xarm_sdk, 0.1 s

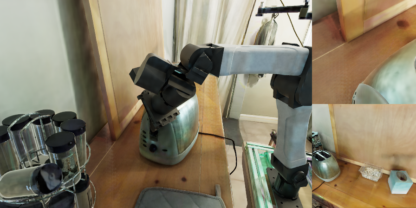R 404 97 129, 61 -41 -68, -52 -85 5, 0. Camera 258 524 422, 28 -86 -43, -95 -30 -1
arm.set_servo_cartesian([403.8, 96.7, 129.4, 175.8, -47.3, -28.3])
arm.set_gripper_position(0)

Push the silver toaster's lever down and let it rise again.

arm.set_servo_cartesian([403.9, 101.3, 116.6, 178.2, -47.0, -29.5])
